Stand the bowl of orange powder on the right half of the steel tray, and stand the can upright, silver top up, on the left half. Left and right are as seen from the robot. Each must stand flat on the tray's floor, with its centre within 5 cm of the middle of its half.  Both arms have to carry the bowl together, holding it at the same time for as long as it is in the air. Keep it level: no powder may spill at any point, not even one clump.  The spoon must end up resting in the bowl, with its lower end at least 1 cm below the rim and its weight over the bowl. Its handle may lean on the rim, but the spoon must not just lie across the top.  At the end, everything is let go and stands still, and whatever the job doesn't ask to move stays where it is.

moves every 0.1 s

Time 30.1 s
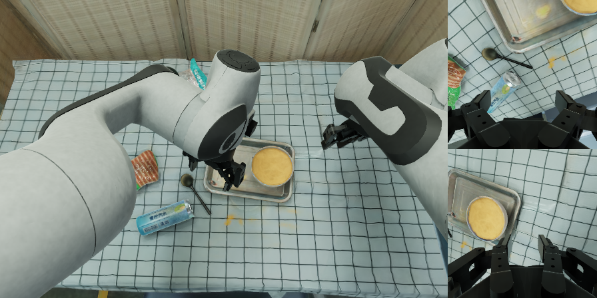C568 R562673324473596497594528519036e551555225 L486674301479593471583501444085e444557230

R494500490496501499500 L451506471488531515500
R495499494 L452517468488532515500
R497498496 L454530468488532515500
R499498497 L457540469488532515500
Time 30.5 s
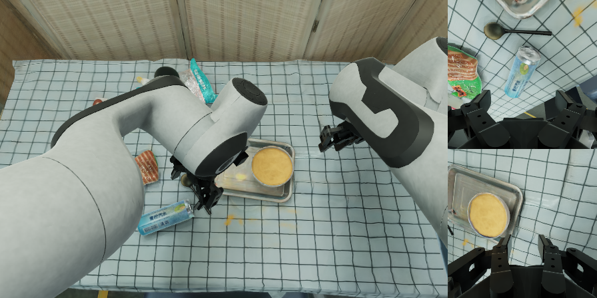C568 R560673323474596494595527517036e551555224 L473678295458586471563504422085e444557230

R501499497 L468541475488529514500
R502500498 L478541483489527513500
R501501498 L490530491492519508500
R500501498 L498520497496512504500
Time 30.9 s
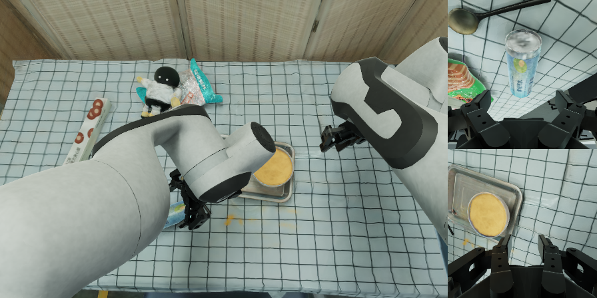C568 R561673322473596494595527516036e551555224 L464691287438575476537500407085e448561235

L501509500498506501500
L501501503
L502498504
L502497503
